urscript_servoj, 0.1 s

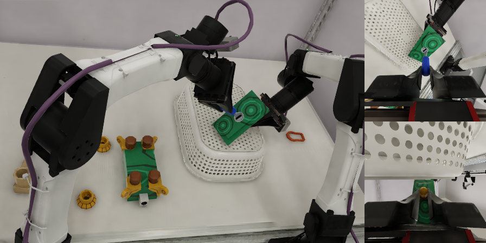R joints -5 118 90 -84 -42 58, 314 -195 127, -23 69 -69, -95 -32 0, 22. L joints -48 105 96 -33 18 -24, 284 -100 217, 25 -74 -63, -60 -63 50, 21. Camera -249 190 731, 66 -24 -71, -15 -97 19
servoj([-0.0957, 2.0678, 1.5683, -1.4637, -0.7355, 1.0056]) # right
rq_move(193) # right
servoj([-0.8305, 1.8300, 1.6799, -0.5770, 0.3116, -0.4124]) # left
rq_move(196) # left

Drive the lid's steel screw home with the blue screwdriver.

rq_move(255) # right
servoj([-0.8370, 1.8576, 1.7085, -0.5856, 0.3099, -0.3013]) # left
rq_move(255) # left
